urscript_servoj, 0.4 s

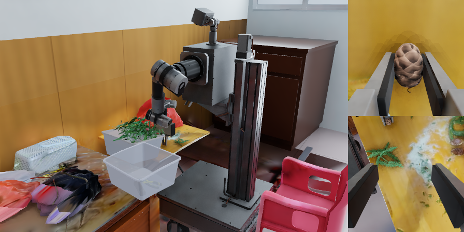R joints 102 -59 -86 -117 64 103 -40, 350 -307 223, 24 50 -83, 90 -43 0, 41. L joints -115 -115 163 -51 -17 82 19, 392 -84 -12, 0 -1 -100, -100 1 0, 19. Camera -795 1445 896, 55 -76 -34, -81 -59 0
servoj([1.7794, -1.0242, -1.4944, -2.0417, 1.1227, 1.7912, -0.6977]) # right
rq_move(128) # right
servoj([-2.0056, -2.0121, 2.8433, -0.8966, -0.2973, 1.4391, 0.3252]) # left
rq_move(196) # left

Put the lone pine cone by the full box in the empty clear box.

servoj([1.7762, -1.0276, -1.4964, -2.0431, 1.1223, 1.7890, -0.6965]) # right
rq_move(127) # right
servoj([-1.9972, -2.0180, 2.7818, -1.0184, -0.2531, 1.5726, 0.3373]) # left
rq_move(255) # left
